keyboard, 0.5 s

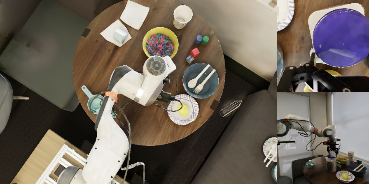R 62 1335 248, 1 100 4, -98 0 20, 88. Camera 1481, 0 99 14, 100 0 0

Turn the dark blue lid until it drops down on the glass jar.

> a1 x14
